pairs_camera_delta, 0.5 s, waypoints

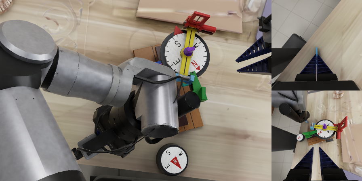R 218 -54 680, -70 26 66, 0 -93 36, 21. L -93 123 814, -52 39 76, -53 -84 7, 5. Camera 847, 12 -16 -98

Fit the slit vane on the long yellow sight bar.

R: position x=-40 y=+3 z=-25 rotation rx=-2.6 ry=-0.5 rz=+7.2 grip=+14 | L: position x=+8 y=-11 z=-32 rotation rx=-0.5 ry=+3.5 rz=-6.7 grip=-5
